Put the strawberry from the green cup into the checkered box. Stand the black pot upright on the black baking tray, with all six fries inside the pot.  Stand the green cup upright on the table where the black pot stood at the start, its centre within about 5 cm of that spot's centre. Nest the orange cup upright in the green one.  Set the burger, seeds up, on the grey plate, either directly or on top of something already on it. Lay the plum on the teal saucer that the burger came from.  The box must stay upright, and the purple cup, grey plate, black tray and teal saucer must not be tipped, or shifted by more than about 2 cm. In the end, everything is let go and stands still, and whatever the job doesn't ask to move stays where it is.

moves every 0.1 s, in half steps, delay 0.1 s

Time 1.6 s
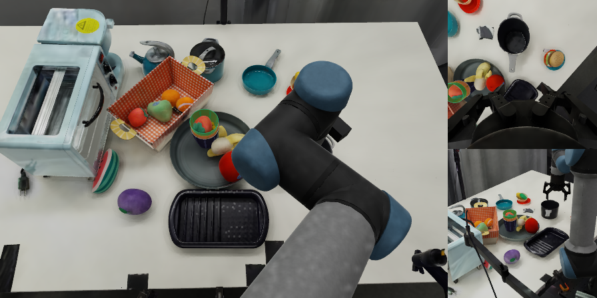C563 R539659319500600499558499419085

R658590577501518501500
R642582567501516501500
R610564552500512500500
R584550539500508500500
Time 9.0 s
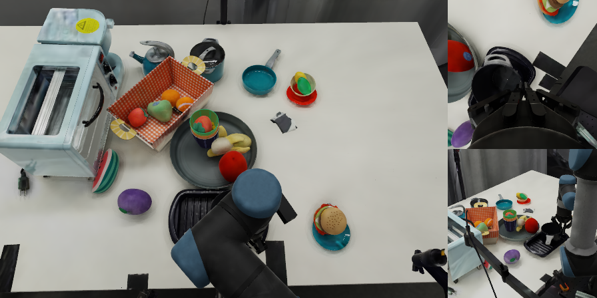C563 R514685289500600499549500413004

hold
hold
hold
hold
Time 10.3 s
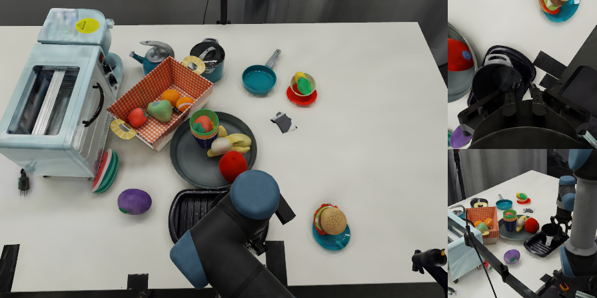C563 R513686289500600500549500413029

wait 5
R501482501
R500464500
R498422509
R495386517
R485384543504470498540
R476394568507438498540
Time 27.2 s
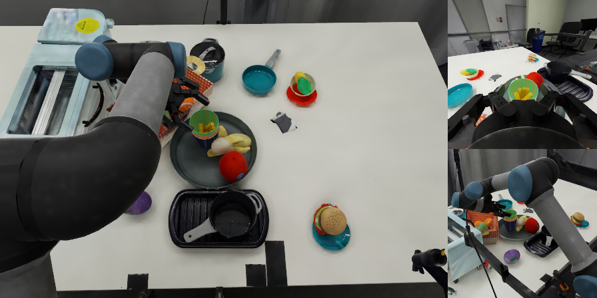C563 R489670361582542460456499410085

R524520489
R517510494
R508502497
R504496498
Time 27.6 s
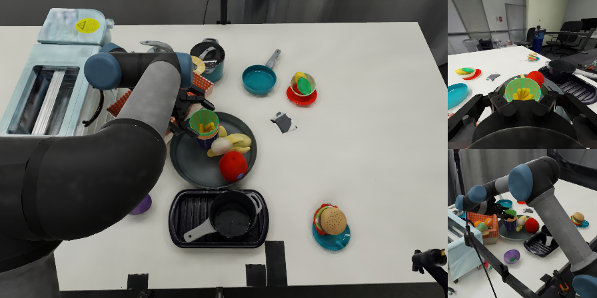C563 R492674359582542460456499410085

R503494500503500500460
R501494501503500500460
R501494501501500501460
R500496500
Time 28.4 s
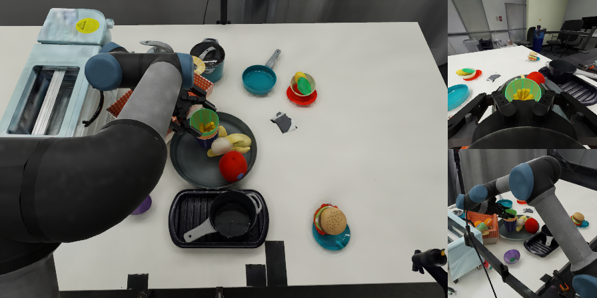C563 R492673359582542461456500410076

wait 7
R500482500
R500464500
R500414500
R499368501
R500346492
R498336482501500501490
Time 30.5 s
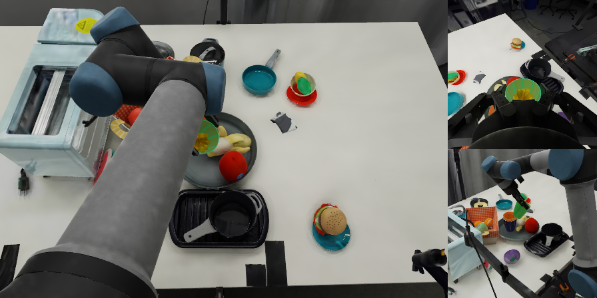C563 R492652331545585472447501415076

R522578357558510588490
R536586384554506577490
R537578418544502559490
R537566445533502544490
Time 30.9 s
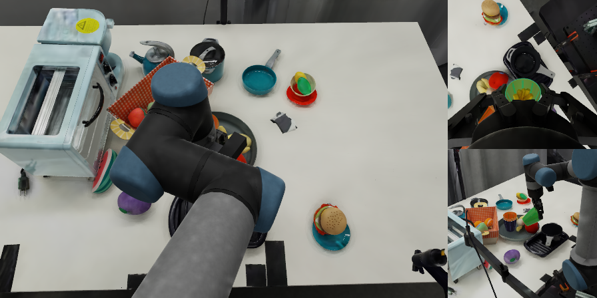C563 R495661312508599493442499418076

R525544466522500526490
R516528482513500515490
R508514491507500507490
R504508496
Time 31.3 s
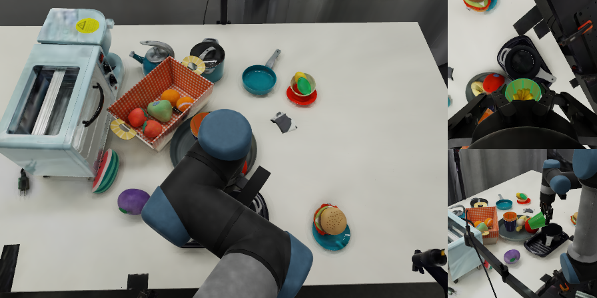C563 R498667307494600504442500419076

R501504499
hold
hold
hold
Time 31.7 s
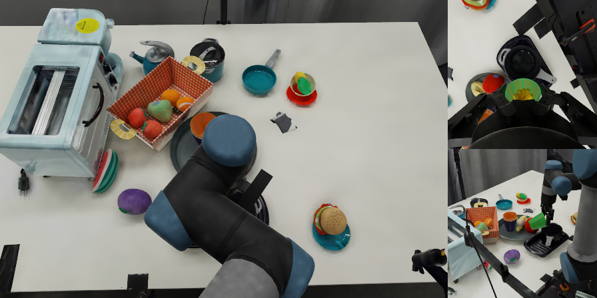C563 R499668307493600505442500419076

hold
hold
hold
hold
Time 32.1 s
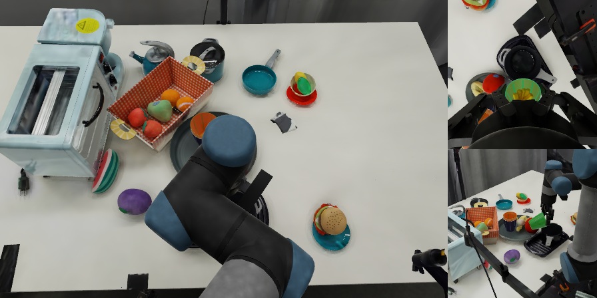C563 R499668307493600505442500419076

hold
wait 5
R504506498508500512490
R507512495515500522490
R511524494526500537490
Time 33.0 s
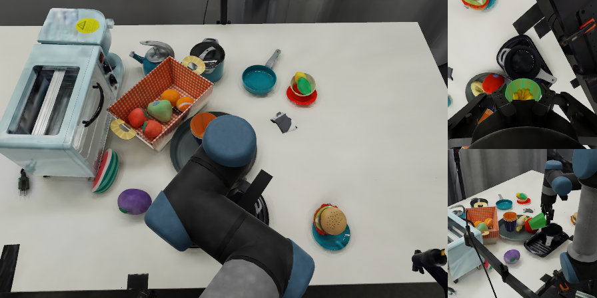C563 R499668307492600506442500419076

R514532491536500549490
R515532489539500552490
R515530489541500553490
R515524489538500551490
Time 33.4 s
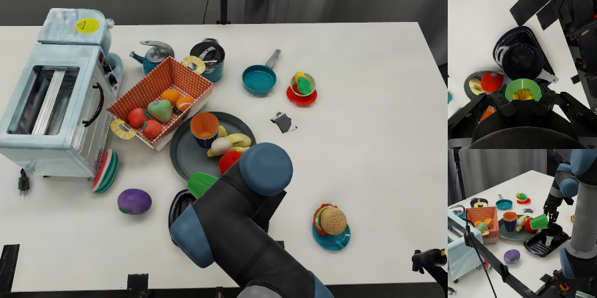C563 R500671306475595517442499418076

R514520491535502548490
R512516490535502545490
R511516491533502544490
R511514491529502540490
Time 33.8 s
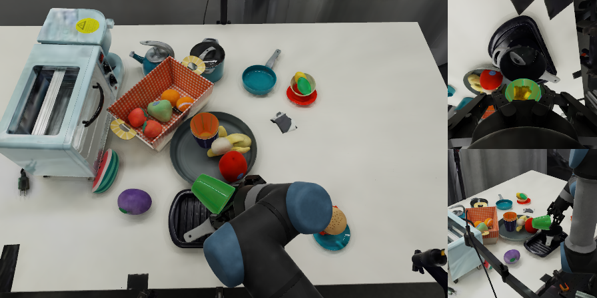C563 R502674305456584531442500418076

R510512493527500536490
R507508495518500525490
R504506496512500516490
R503502497507500510490
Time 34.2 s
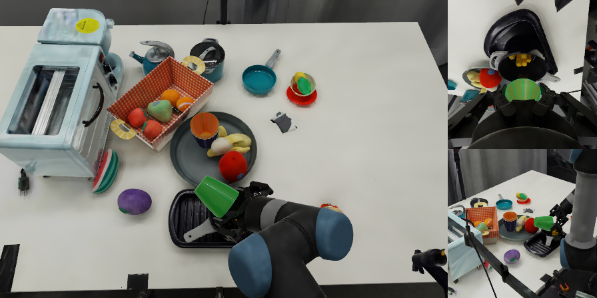C563 R503675304444573539442500418076

R503502500504502504490
hold
hold
hold
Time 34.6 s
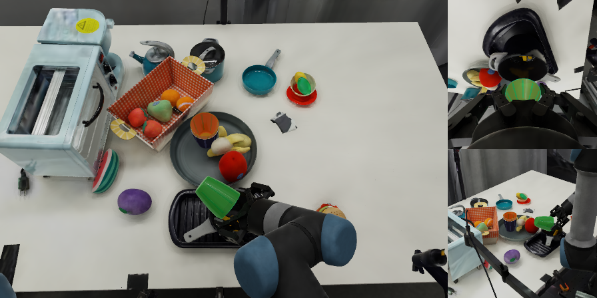C563 R503675304443571541442500419076

hold
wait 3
R496484502493498490490
R493468502484498479490
R493434510467500456490
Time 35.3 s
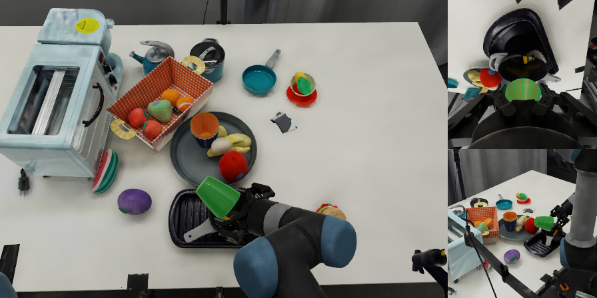C563 R503675304443571541442500419076

R494406519452500434490
R527400538440502418490
R559404557432504408490
R607426579429506403490
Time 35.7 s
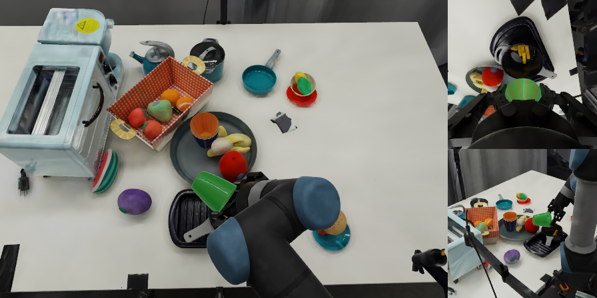C563 R503668305461589525442497418076

R646446598428508401490
R672462611428510401490
R686474619426510400490
R694480623425510401490
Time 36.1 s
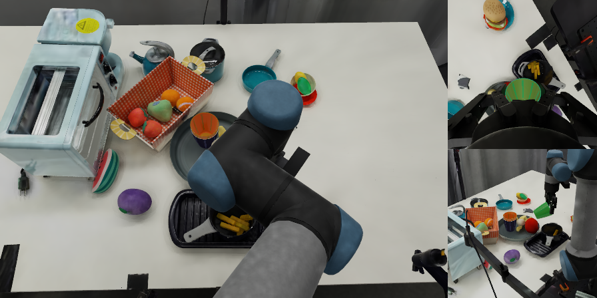C563 R518661315499600495439496421076

R696482623425508401490
R691490621422508401490
R685496618422508401490
R656526602431506412490
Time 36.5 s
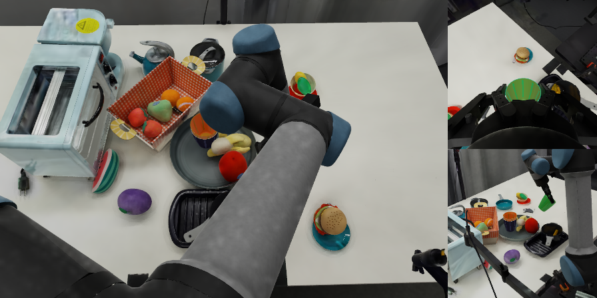C563 R542660328537586464434497425076

R628554588440504423490
R588586564452500440490
R554612542461498454490
R528608526472498466490
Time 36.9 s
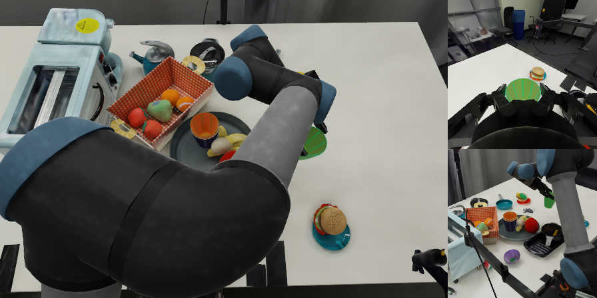C563 R559665338559557443431499428076

R513596515479498475490
R505574510487498485490
R502556507493498490490
R500542506496498496490
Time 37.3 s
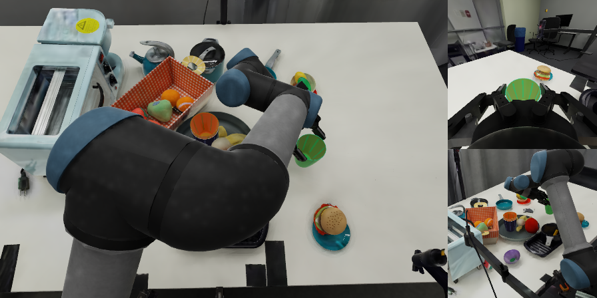C563 R561677340565544438431500427076

R499534504
R499524504
R499516504
R497508503
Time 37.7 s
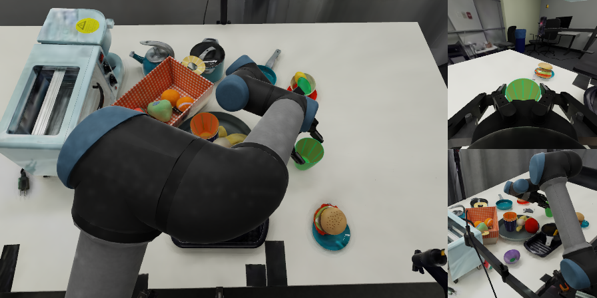C563 R561682340566542438432500427076

R499504501
hold
hold
hold
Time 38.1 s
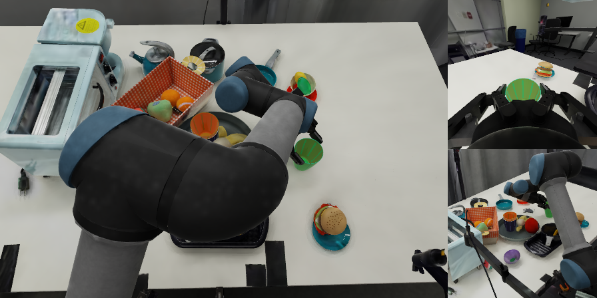C563 R561683341566542438432500427076

hold
R500500500500500500514
R500500500500500500509
R500500500500502500509
R500500500500502500509
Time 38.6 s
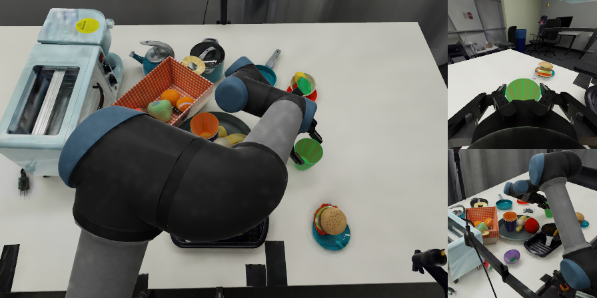C563 R561683341566542438432500427076

R500500500500502500509
hold
hold
hold
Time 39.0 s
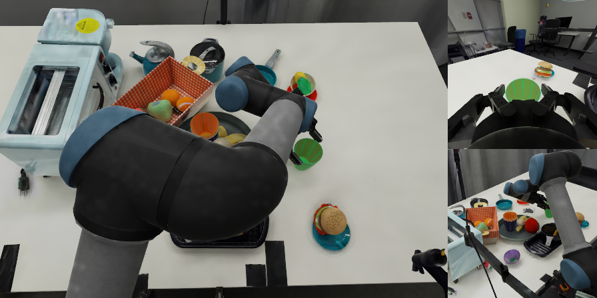C563 R561683340566542438432499427084

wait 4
R497480503
R495462506
R471424517502496504500
R446388526506492508500
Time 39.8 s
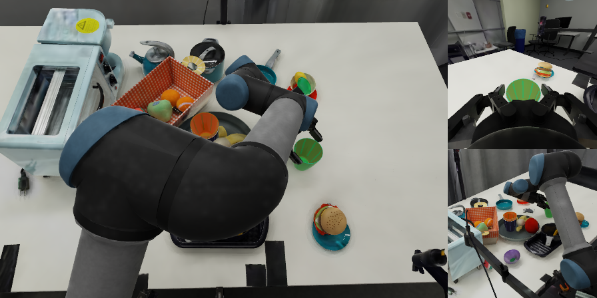C563 R561682341566542437431499427084

R397390538517476526500
R353402547526460546500
R314424552535446562500
R289442556541438570500
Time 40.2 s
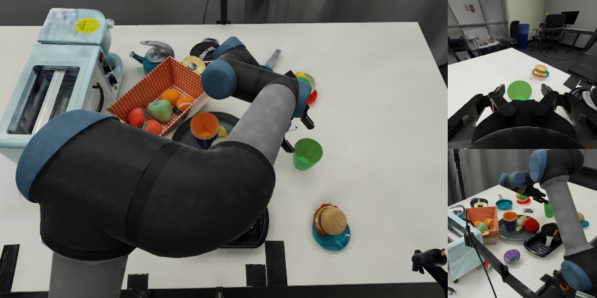C563 R551670345566551445437497422084

R273458558544432576500
R263468560546430577500
R261484560540442569500
R261498560534456561500
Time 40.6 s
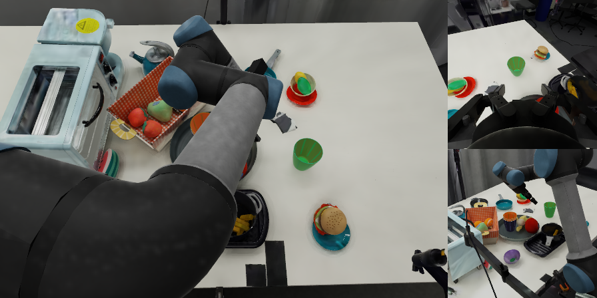C563 R525666352556578472460496408084

R280512553523472549500
R300522547517484540500
R343522535511492529500
R381518526508496521500
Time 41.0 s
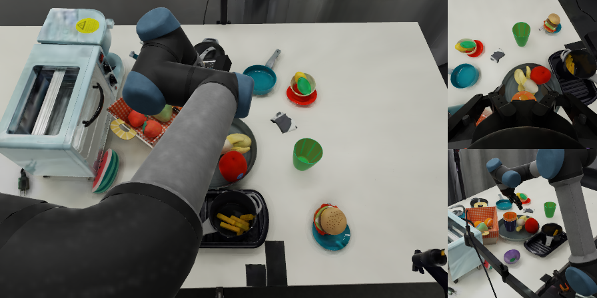C563 R499667358540591489474499403084

R421512518505498513500
R452506511502498507500
R473502505
R487500502
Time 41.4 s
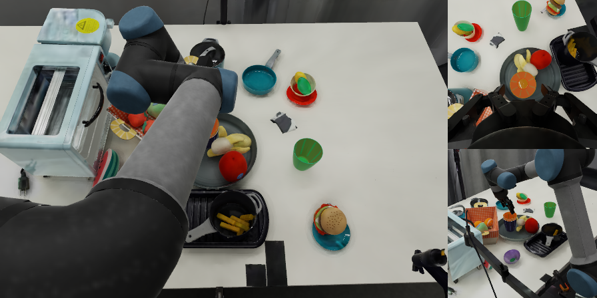C563 R488669361534594491475500403084

R493500502
R496500499
hold
hold
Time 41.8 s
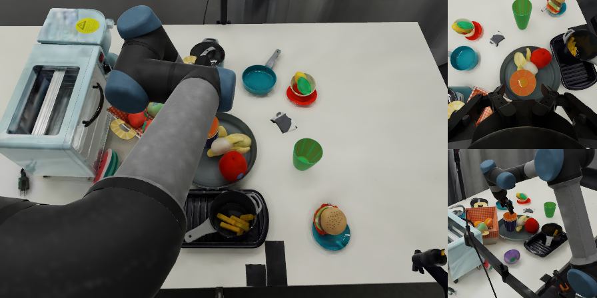C563 R487669361533594491476500403084

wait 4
R508518497
R515536495
R521550495
R524560495
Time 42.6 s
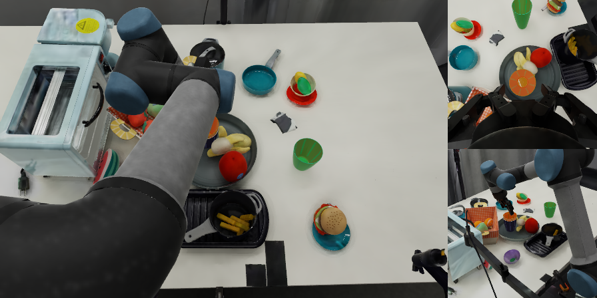C563 R487670361533594491476500403084

R521558495
R518554495
R513540498
R510528498
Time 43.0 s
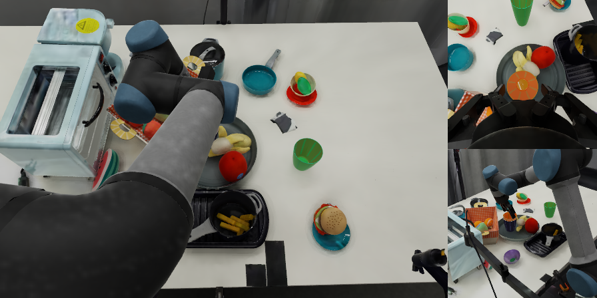C563 R489677360533594492476500403084

R507518498500500500460
R506510500500500500460
R506506500500500500460
R503504500
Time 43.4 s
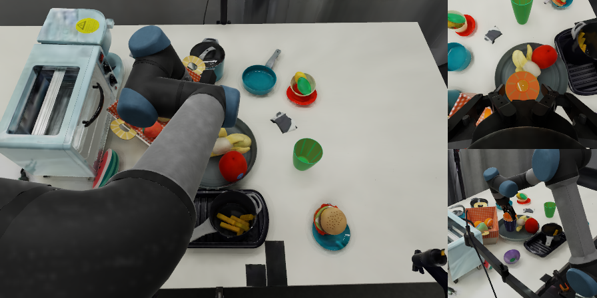C563 R489679360533594492476500403080

R503504500500502500460
R503502500500502500460
R503502500500502500460
hold
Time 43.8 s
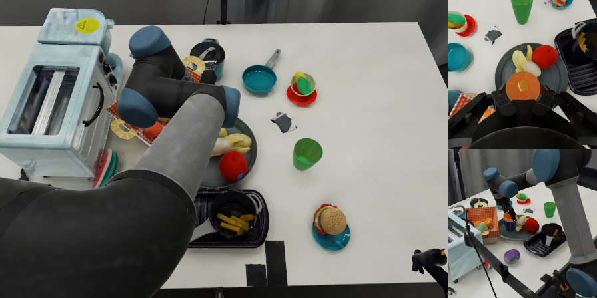C563 R490679360533594492476500403076

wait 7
R500484500
R500466500
R500416500
R501368501
R515348498
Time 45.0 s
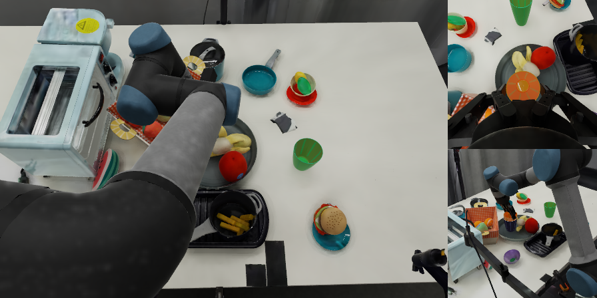C563 R490676360533594491475499403076

R532340494
R580376481
R623412469
R665448459
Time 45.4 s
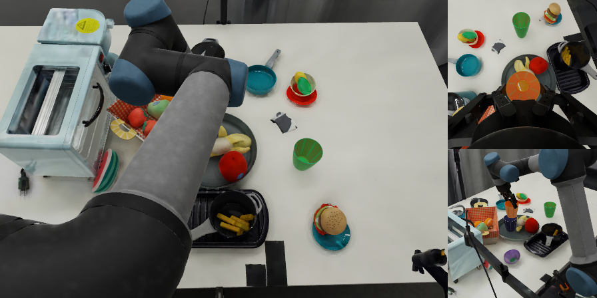C563 R494660359533594491475499403076

R695474453
R710490448
R718500445
R703502447
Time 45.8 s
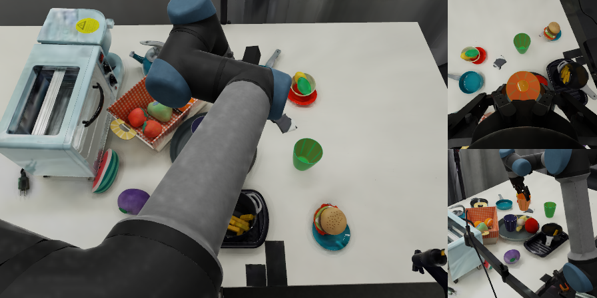C563 R515656354533594491475499403076

R686504451
R644502461
R611502471
R571500481
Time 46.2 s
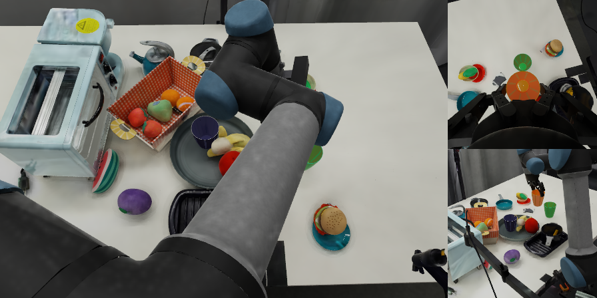C563 R538657348533594491475500403076

R542500490
R522500493
R510498498
R504498498
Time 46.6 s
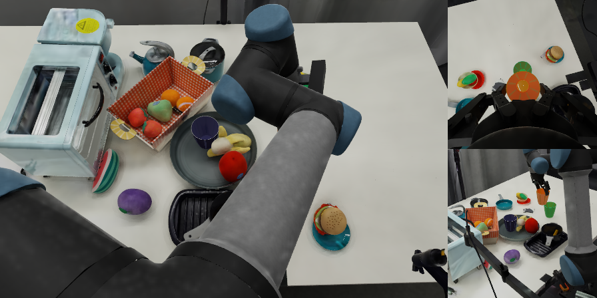C563 R545657346533594491475500403076

hold
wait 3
R517500496
R536502490
R571512481
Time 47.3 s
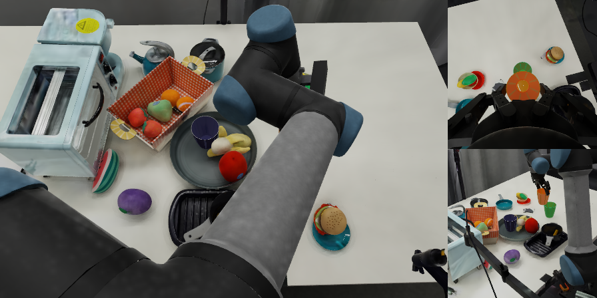C563 R546657346533594491475500403076

R601524473
R592558476
R574590481
R549610488
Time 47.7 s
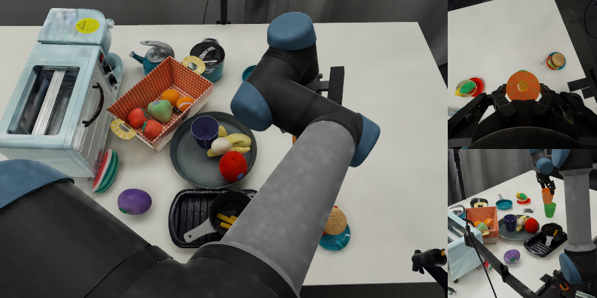C563 R555660343533594492475500403076

R527622492
R514606497
R506588497
R501568499
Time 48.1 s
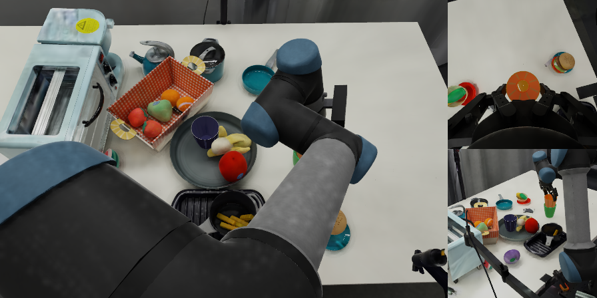C563 R559672342533594492475500403076

R500554500
R500536500
R500524500
R500516500
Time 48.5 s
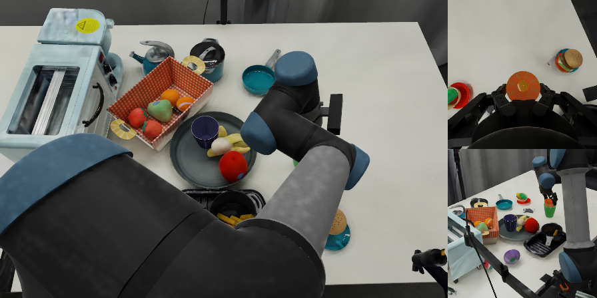C563 R560679342533594492475500403076

R500510500
R499508499
R499506499
hold
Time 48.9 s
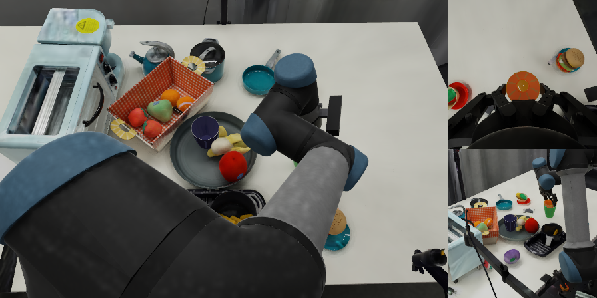C563 R560680342533594492475500403076

hold
hold
hold
hold
R500498500500500500514
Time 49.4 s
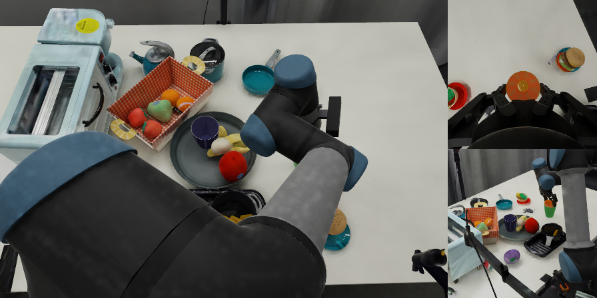C563 R560681342533594492475500403076

R500498500500500500509
R500498500500500500509
R500498500500500500509
R500498500500500500509
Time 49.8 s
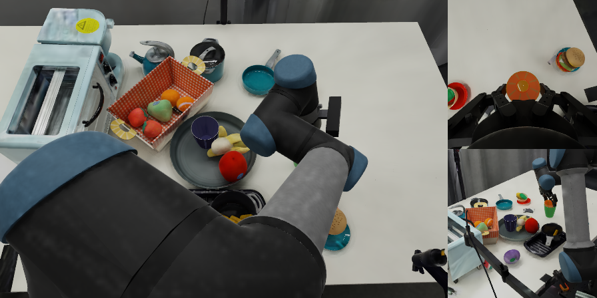C563 R559681342533594491475500403080

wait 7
R501482501
R501466501
R505438488501496501500
R507414474502494504500
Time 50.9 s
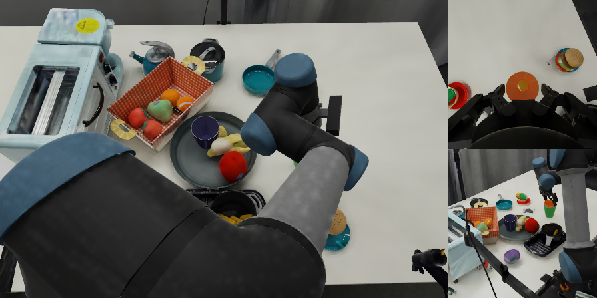C563 R559679342533594491475500403084

R517424431509480517500
R526438391514468529500
R533464351520456540500
R539484324525450547500
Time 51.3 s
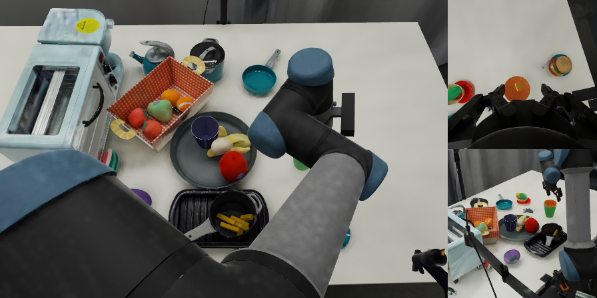C563 R561670335528596496482501402084

R539510313526450548500
R539530310525452544500
R534548330520466532500
R528560352514478521500
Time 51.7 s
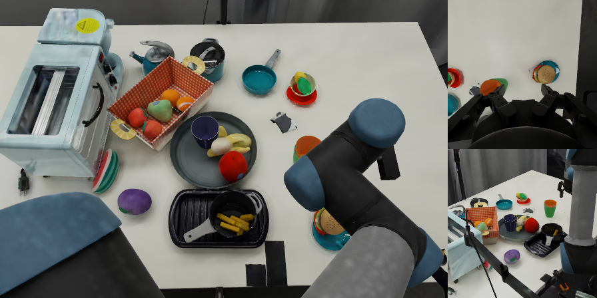C563 R566670314508599509501509400084

R519558387508488512500
R513550417505494507500
R508536447
R504524469
